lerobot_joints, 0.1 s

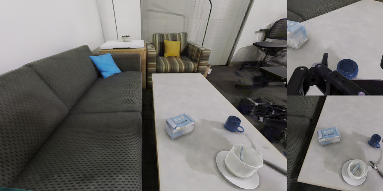R joints -40 76 13 -96 107 125 3, 600 -101 145, 78 51 -35, 54 -84 -2, 88. Camera 282 464 511, 83 -13 -55, -17 -99 -2
{"j1.pos": -40.5, "j2.pos": 76.3, "j3.pos": 13.4, "j4.pos": -95.9, "j5.pos": 107.0, "j6.pos": 125.2, "j7.pos": 3.1, "grip.pos": 100}

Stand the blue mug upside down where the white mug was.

{"j1.pos": -41.0, "j2.pos": 75.9, "j3.pos": 13.8, "j4.pos": -96.8, "j5.pos": 107.8, "j6.pos": 125.0, "j7.pos": 0.6, "grip.pos": 100}
